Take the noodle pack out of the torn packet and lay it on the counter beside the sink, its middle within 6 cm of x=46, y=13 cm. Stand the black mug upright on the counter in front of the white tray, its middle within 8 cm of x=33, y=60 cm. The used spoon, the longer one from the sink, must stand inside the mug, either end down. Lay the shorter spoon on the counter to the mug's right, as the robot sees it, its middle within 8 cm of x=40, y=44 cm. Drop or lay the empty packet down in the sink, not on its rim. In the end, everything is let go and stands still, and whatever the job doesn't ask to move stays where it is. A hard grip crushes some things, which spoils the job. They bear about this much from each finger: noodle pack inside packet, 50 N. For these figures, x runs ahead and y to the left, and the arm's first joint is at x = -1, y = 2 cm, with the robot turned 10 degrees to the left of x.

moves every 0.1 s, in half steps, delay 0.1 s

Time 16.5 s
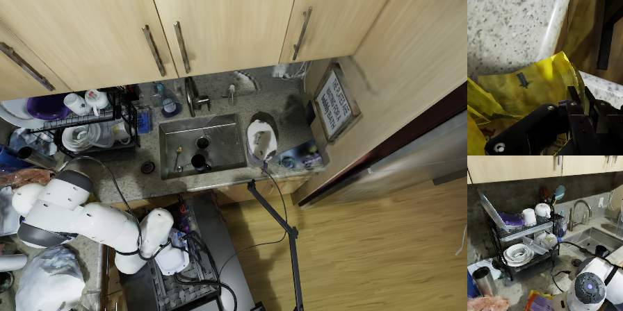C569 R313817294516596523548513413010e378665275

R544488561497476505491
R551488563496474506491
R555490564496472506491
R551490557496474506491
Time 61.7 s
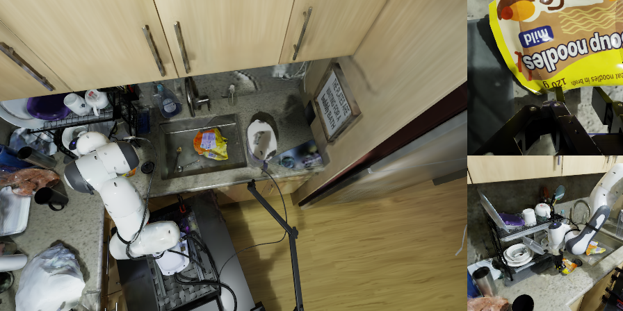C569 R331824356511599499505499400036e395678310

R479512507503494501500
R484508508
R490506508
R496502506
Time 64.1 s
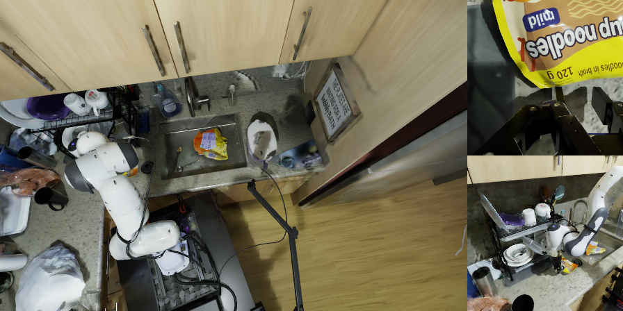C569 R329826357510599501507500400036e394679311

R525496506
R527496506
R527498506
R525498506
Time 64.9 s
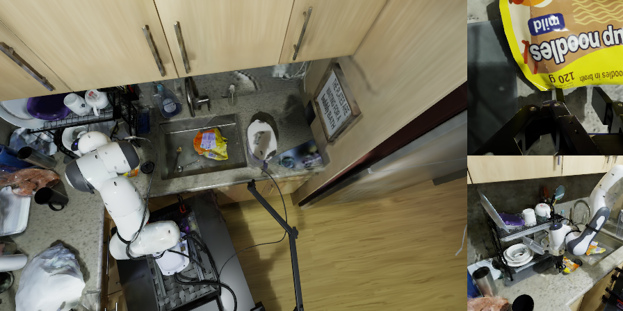C569 R332826357510599501506501400036e395678311

R511498502
R510498503
R507498502
hold
hold
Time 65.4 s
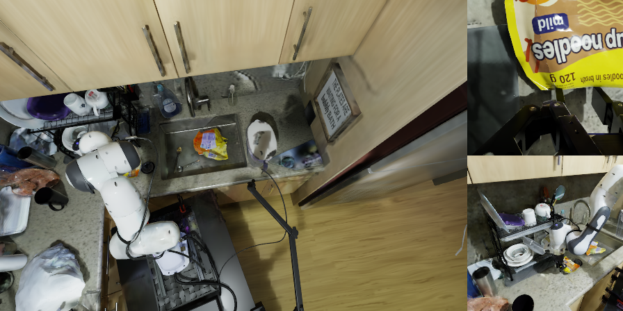C569 R334825358510599501507500400036e396678311

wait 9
R505500503
R508500504
R512500504
R514500504
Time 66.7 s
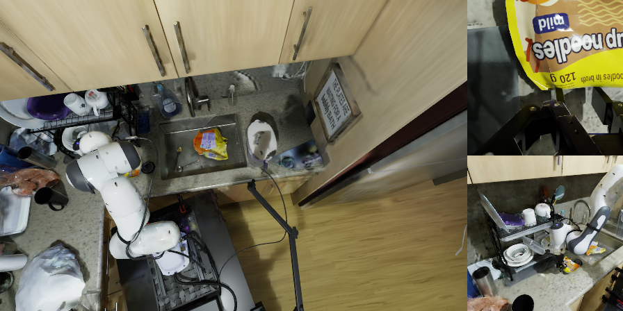C569 R334825358510599501507500400036e396678311

R511500501
R506500500
hold
hold
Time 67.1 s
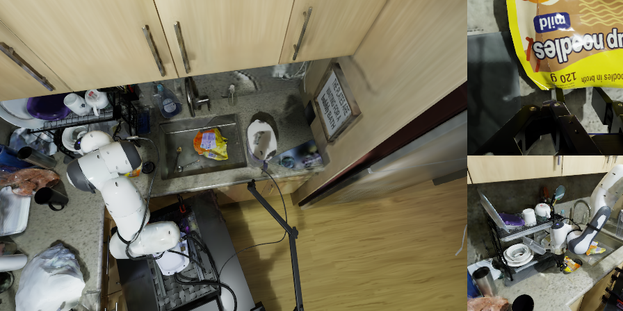C569 R335825358510599501507500400036e397677310

hold
R492476496
R482454496
R479412494
R487380494
R516360499498506494518
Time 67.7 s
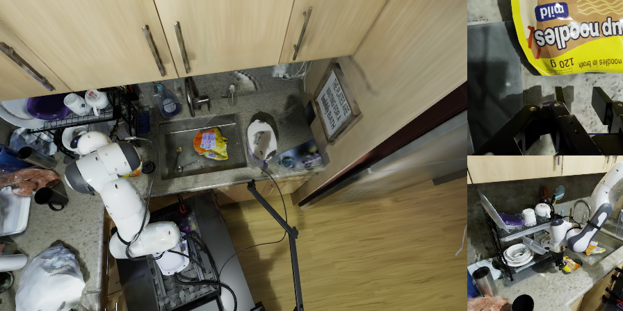C569 R332819358508600501507500400036e397674307

R544354504498512494518
R575398509496522493515
R593446513496532495506
R590484510494532496500
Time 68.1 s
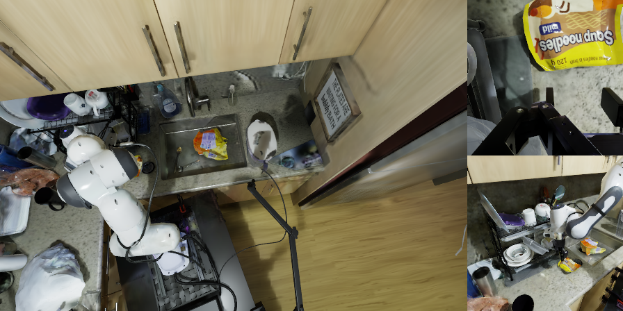C569 R338799361510600500498500400054e402665297

R590508510494534496500
R586516511494538496500
R576514512495536497500
R575512515495538497500
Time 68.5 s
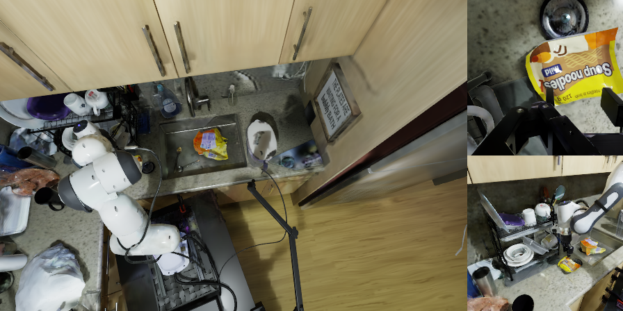C569 R353801362511599495482497402054e406663294

R578512518497540499500
R572510518497538499500
R574512519497540499500
R577514521497542499500
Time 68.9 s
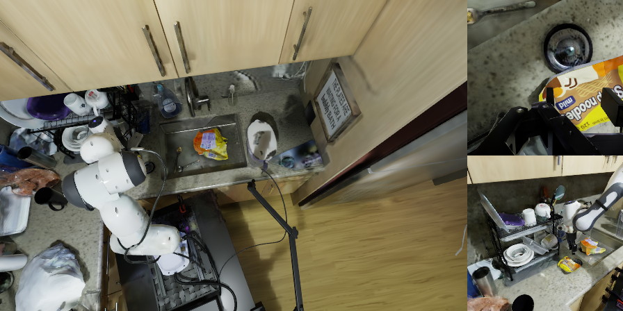C569 R364803365510599491467495406054e408663295

R570512519499540498500
R572514520499540498500
R572516520497540497500
R566514520497538499500
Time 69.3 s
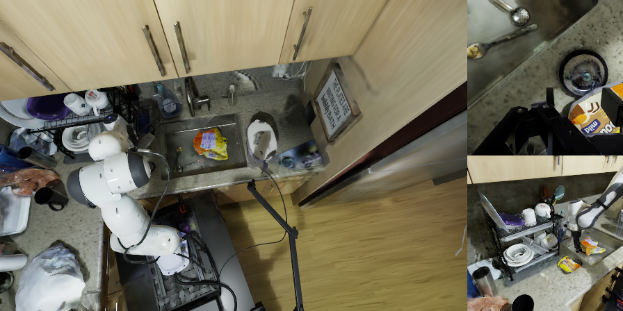C569 R376805368509599487450494414054e411663296

R570518521497540499500
R573522522495542497500
R567522522495538497500
R566530526495542497500
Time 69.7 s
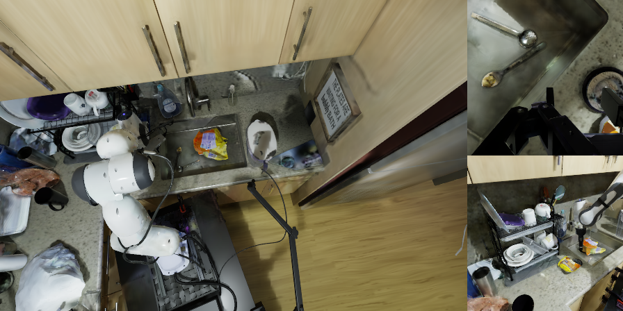C569 R389806370508599485434493425054e414663296

R564538533493544498500
R548536535496538499500
R545546546494542500500
R543556553494546500500
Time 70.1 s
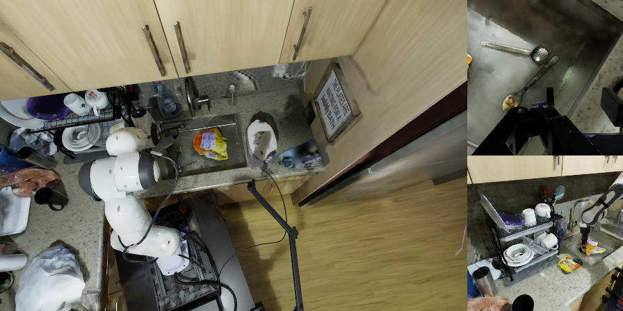C569 R400809372505598482421493439054e417665299

R529550547494536500500
R523562556493538498500
R519570561493544498500
R510562554493536498500
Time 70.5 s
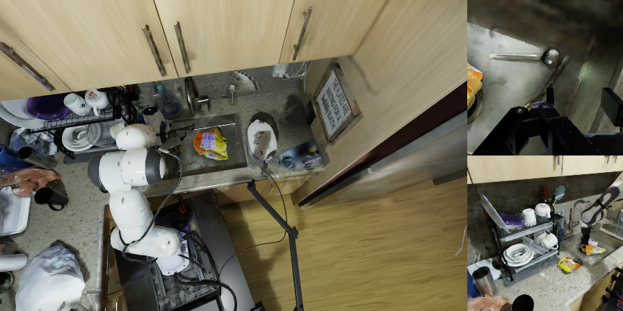C569 R407815378501598480410492457054e420670306

R505572559493538498500
R499580566492540496500
R496576563492538496500
R493584566490538497500
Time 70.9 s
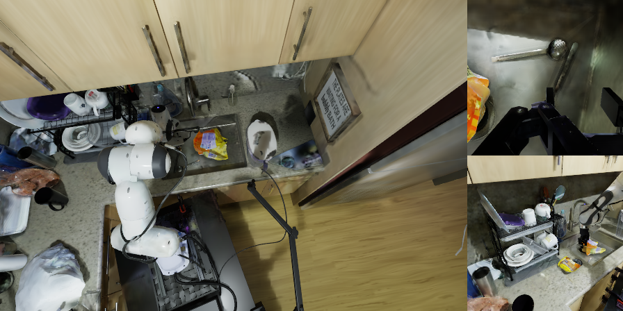C569 R409822385498598479404492472054e421676313

R489590567490540497500
R487584561490536497500
R488582557490532495500
R489574550490530495500
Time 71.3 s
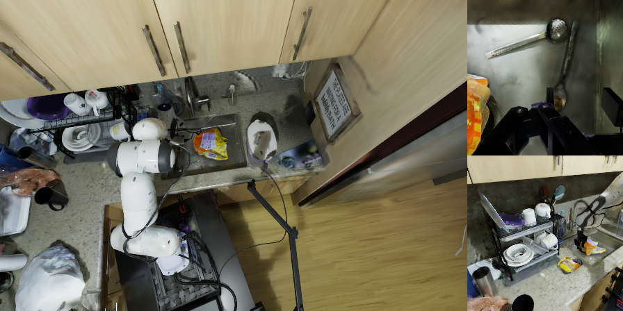C569 R408831393494597479401491489054e422686321

R490566546490526495500
R491554535490520497500
R493548528490518497500
R493544523490516495500
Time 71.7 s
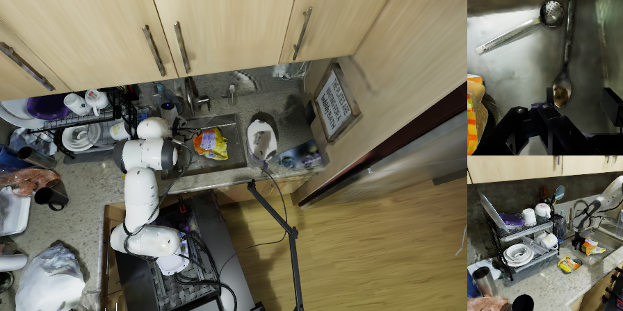C569 R408838399491597478400491501054e421694326

R494542519490516495500
R493540517492514494500
R492540513492512496500
R494538513492512496500
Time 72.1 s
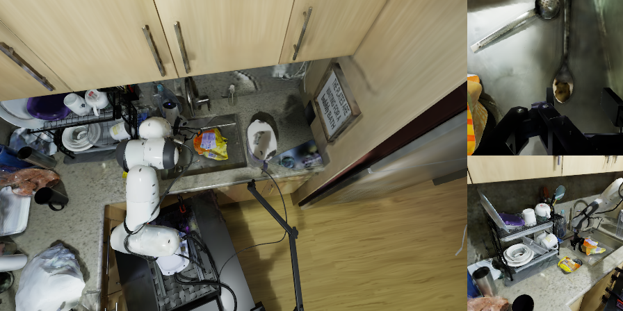C569 R407841401490597478401491506054e421697328

R494538513490512497500
R495536510490510495500
R494532506492508494500
R494528502492506494500
